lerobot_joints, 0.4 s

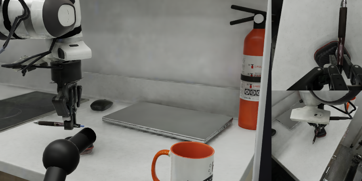R joints 0 1 14 -135 -1 137 85, 496 125 74, 4 0 -100, 94 34 4, 14. Camera -117 -449 350, 83 51 -23, 52 -85 0
{"j1.pos": 0.2, "j2.pos": 1.4, "j3.pos": 14.1, "j4.pos": -134.7, "j5.pos": -1.4, "j6.pos": 137.1, "j7.pos": 85.3, "grip.pos": 16}

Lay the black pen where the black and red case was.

{"j1.pos": 3.7, "j2.pos": 7.6, "j3.pos": 16.6, "j4.pos": -124.8, "j5.pos": -3.1, "j6.pos": 131.0, "j7.pos": 96.7, "grip.pos": 0}
